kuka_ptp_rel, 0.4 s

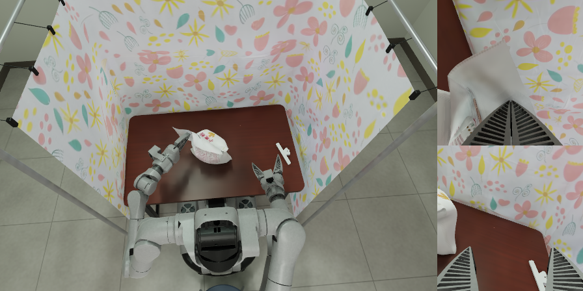R joints -154 17 4 -168 -29 -19 27, 365 -262 205, 93 0 -36, 12 -94 32, 119. L joints 109 21 -14 -132 -127 28 31, 527 120 238, 82 -56 -16, 13 -8 99, 0. Camera -199 -3 1386, 49 -2 -87, -8 -100 -2

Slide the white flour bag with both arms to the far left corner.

R: PTP_REL {A1 1.19, A2 -1.29, A3 -0.17, A4 -1.16, A5 3.97, A6 -5.62, A7 0.57}
R: GRIP(108.7)
L: PTP_REL {A1 2.15, A2 0.52, A3 -2.75, A4 0.73, A5 -1.25, A6 2.16, A7 -1.73}
